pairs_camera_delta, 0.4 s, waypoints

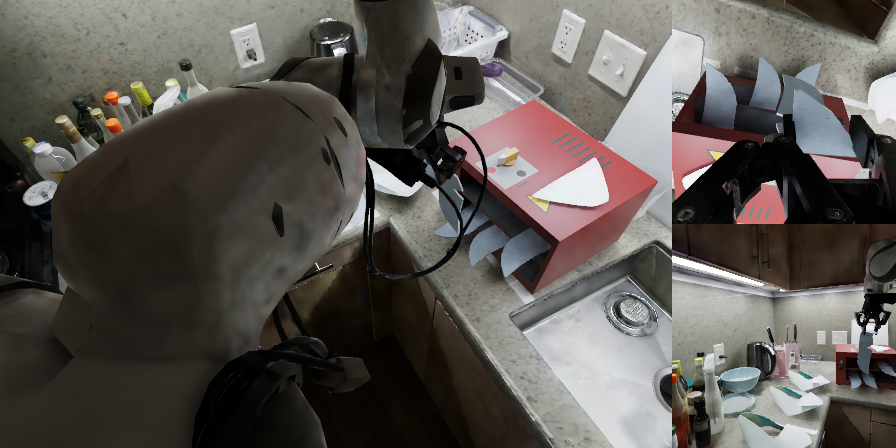R 156 -88 728, 30 45 84, -66 -54 52, 44. Camera 862, -10 -61 -79

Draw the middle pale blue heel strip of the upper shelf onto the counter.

position x=-74 y=-11 z=+23 rotation rx=-1.9 ry=-9.7 rz=-12.1 grip=-39
